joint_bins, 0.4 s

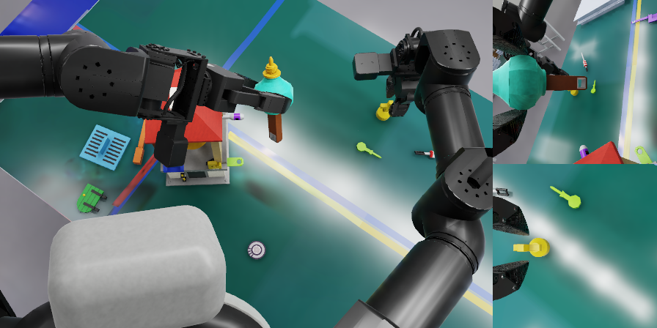R joints -73 -41 81 -43 8 -5 74, 565 -424 72, 2 -1 -100, 99 10 1, 35. L joints 54 153 60 -110 -23 -13 -16, 438 -138 353, 26 -69 -67, 56 67 -48, 69. Camera 78 -111 1114, 29 2 -96, 6 -100 0

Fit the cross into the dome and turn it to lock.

130 132 129 135 128 124 125 97 128 128 128 128 128 128 128 76
